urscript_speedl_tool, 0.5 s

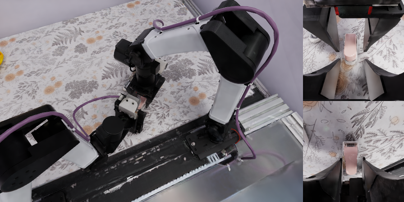R -35 653 353, 0 100 1, 89 0 -46, 49. L -49 672 323, 46 26 85, 88 1 -47, 51. Camera 690, 0 88 47, 100 0 0

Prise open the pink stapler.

speedl(in_tool([0.001, 0.001, -0.001, 0.00, 0.00, 0.00]), a=5) # right
rq_move(116) # right
speedl(in_tool([-0.001, 0.000, -0.001, 0.00, 0.00, 0.00]), a=5) # left
rq_move(114) # left
